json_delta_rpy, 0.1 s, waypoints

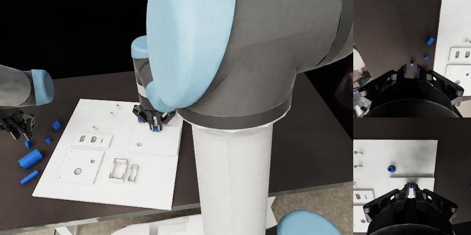R 454 -21 44, 0 0 -100, -26 -97 0, 11. L 476 383 61, -1 0 -100, -26 -97 0, 32. Camera -127 -14 708, 67 -8 -74, -15 -99 -2

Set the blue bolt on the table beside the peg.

{"right": {"position": {"x": 0.0, "y": 0.0, "z": 20.0}, "rotation": {"roll": 0.0, "pitch": 0.1, "yaw": -0.2}, "grip": 0.00}, "left": {"position": {"x": 0.6, "y": -0.2, "z": -0.3}, "rotation": {"roll": -0.2, "pitch": 0.0, "yaw": 0.0}, "grip": 0.38}}
